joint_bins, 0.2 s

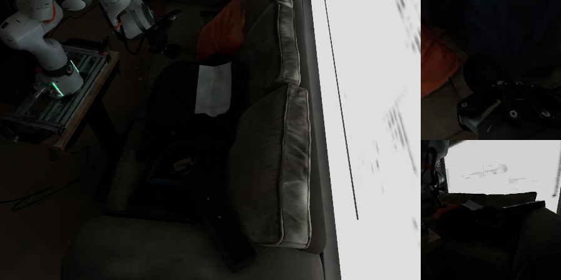R joints -15 38 51 -139 -105 149 -30, 365 335 191, 34 12 -93, -40 -88 -26, 4. Camera 905 -796 1269, -14 53 -84, 97 26 0

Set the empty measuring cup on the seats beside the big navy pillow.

137 135 128 133 130 124 129 1
